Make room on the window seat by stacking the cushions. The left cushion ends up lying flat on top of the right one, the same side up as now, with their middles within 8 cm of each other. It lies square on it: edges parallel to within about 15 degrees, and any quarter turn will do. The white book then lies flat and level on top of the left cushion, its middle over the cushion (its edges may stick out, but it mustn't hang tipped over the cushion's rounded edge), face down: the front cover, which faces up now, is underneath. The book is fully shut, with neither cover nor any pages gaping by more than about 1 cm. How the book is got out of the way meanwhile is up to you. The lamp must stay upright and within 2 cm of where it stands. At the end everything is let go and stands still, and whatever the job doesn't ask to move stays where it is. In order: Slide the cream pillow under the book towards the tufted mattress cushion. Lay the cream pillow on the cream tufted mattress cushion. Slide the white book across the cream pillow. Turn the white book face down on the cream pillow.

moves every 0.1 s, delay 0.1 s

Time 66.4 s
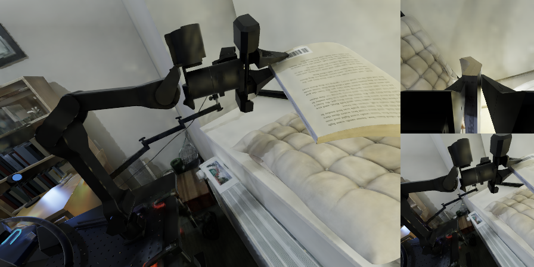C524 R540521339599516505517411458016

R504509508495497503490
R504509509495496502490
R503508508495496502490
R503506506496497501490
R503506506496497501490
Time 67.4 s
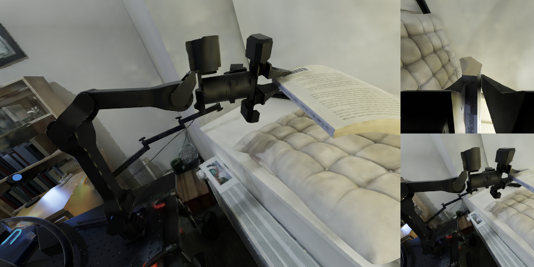C524 R543532347596526513529407476016

R503506506496497501490
R504506507496497502490
R505508508495496502490
R504508508494496502490
R504509508494496502490
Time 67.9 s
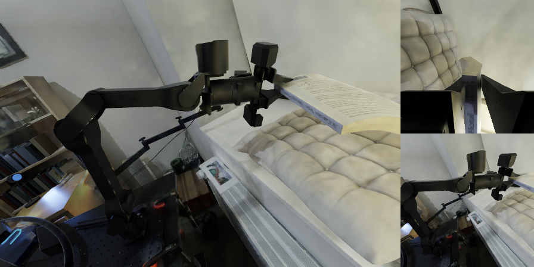C524 R545537350593532517535407484016

R503505505496497501490
R503505506497497501490
R504507507496497502490
R504508507495497502490
R504510508494496502490
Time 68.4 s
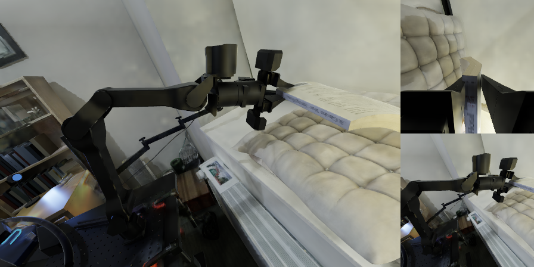C524 R546543354590538520540408495016

R504509507495496502490
R503503505497497501490
R502503503498498501490
R502505502497499501490
R502506503497499501490
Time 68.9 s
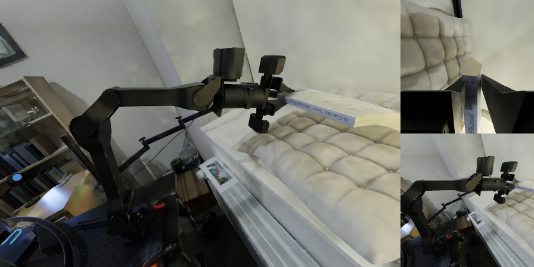C524 R548548356588543523543410502016

R502506504497498500490
R502502503498498500490
R501503502498499500490
R501502501498499500490
R501500501
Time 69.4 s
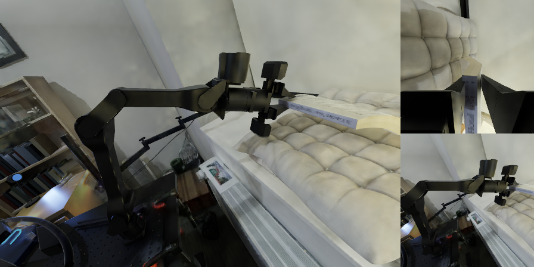C524 R548552358586546523546411508016

R501501501
R501501500499500500490
R500502500
R500501500
R500502499
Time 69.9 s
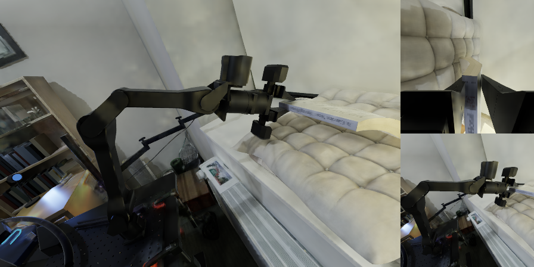C524 R548555358585548523547412510016

R500501500499500500490
R501502500
R501501500
R501501500499499500490
R500501499
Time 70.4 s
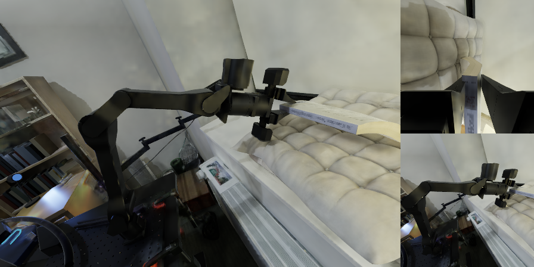C524 R548557358584548523547412511016

R500501501
R501501500
hold
hold
R500498500
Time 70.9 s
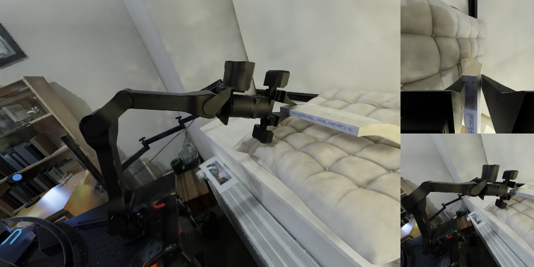C524 R548558358584549523547413512016

R500497500
hold
R500498499
R500498500
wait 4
R500504500499500500540
R500508500499500500540
R501512501499500505539
R503516501498500510518
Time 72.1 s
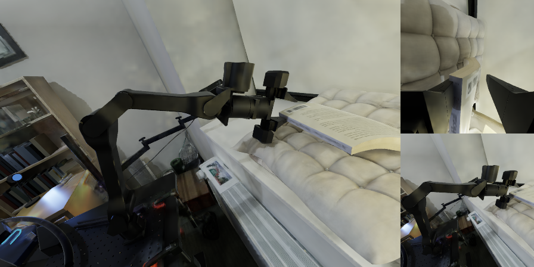C524 R548558358585548523546412513042

R502511501498500507500
R501510500498500506500
R501514498498500508500
R494512498499500507500
R488506497499500503500
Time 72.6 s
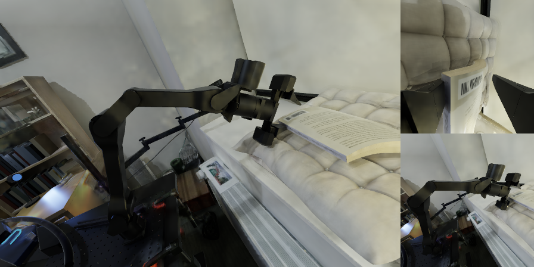C524 R548564359577560522558420516061

R485503496
R491503497
R491502497
R488501497
R485501495
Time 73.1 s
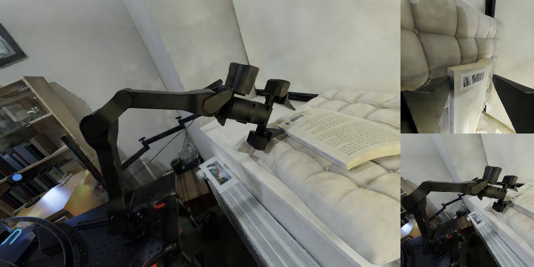C524 R543565357576561521559421516061

R487502496
R479491495
R471483492
R466473491501500500500
R465469490
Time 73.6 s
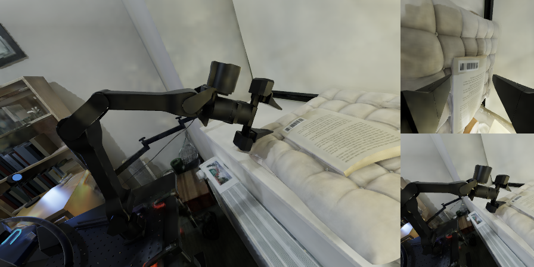C524 R533558354577560521558420516061

R464466490500500499500
R464466491500500499500
R479482494
R493496499
R500504500
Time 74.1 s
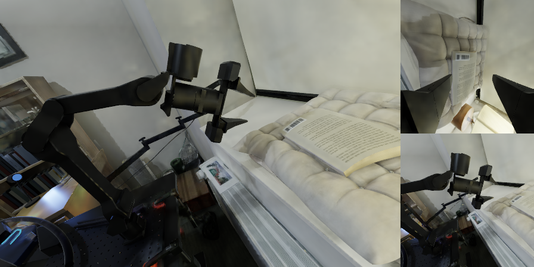C524 R519543350579558521556418515061

R500504500
R500503500
R500503500
hold
R500502500
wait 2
